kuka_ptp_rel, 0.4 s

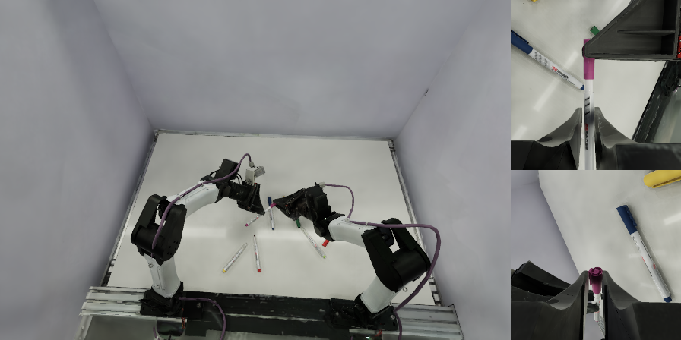R joints 32 99 42 25 -10 83, 350 -31 89, 64 55 -53, -40 -35 -85, 13. L joints -23 106 67 -17 46 -6, 313 31 94, 6 -82 -58, -55 -51 66, 9. Camera -118 25 978, 57 4 -82, 5 -100 -1

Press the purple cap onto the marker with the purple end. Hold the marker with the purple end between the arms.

R: PTP_REL {A1 1.27, A2 0.01, A3 0.05, A4 -0.43, A5 -1.99, A6 0.04}
R: GRIP(0.0)
L: PTP_REL {A1 0.02, A2 -0.04, A3 0.11, A4 2.10, A5 -0.03, A6 0.03}
L: GRIP(0.0)
